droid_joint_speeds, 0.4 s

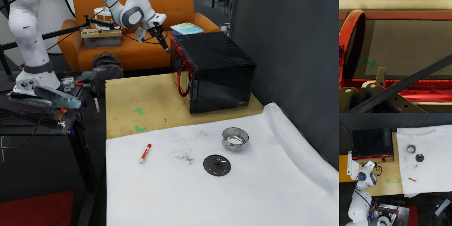R joints 26 24 -7 -126 -14 178 18, 626 233 291, 46 11 -88, -25 97 0, 88. Camera 670 -1122 899, -2 79 -62, 100 2 0

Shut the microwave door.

[0.00, 0.00, 0.00, 0.00, 0.00, 0.00, 0.01, 0.00]
